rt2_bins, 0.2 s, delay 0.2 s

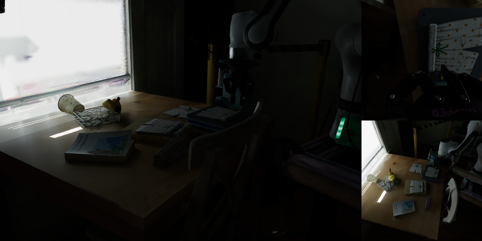R 383 171 110, 0 0 -100, 98 18 0, 38. Camera -438 1104 449, 75 -58 -33, -62 -79 0

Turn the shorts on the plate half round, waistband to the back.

0 128 128 129 129 128 128 145
